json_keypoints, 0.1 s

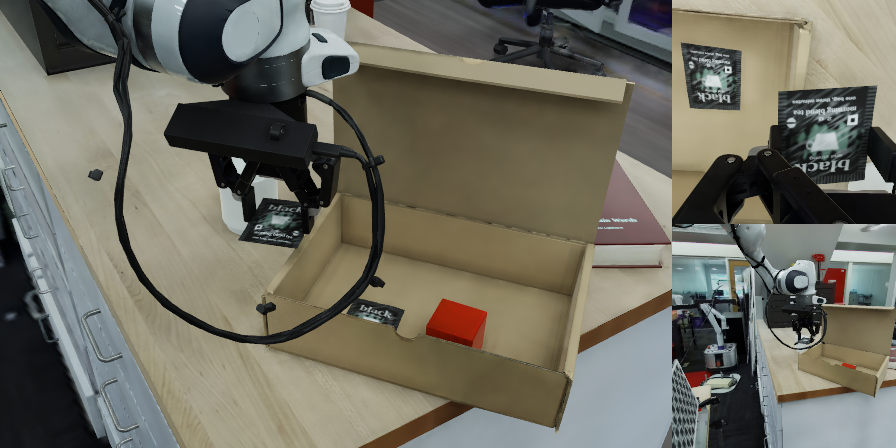R 585 177 125, 6 4 -100, -51 86 0, 65. Camera 196 -361 590, 54 61 -58, 75 -66 0
{"arm": {"points": [577.3, 171.9, 244.9, 606.5, 140.2, 125.1, 563.4, 212.9, 125.2]}}

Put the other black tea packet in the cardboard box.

{"arm": {"points": [580.2, 131.1, 240.9, 603.4, 117.9, 121.8, 580.7, 156.5, 121.6]}}
